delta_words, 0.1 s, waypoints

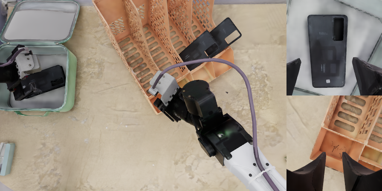R 50 609 63, -58 70 42, 59 2 80, 28. L -379 638 143, 51 84 18, 34 -1 -94, 88. Camera 713, -2 99 13, 100 2 0

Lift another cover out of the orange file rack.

R right 10 up 50 away 10 tipaway 1 cw 1 tipleft 7 close 1 L right 10 up 60 near 10 tipaway 1 open 1
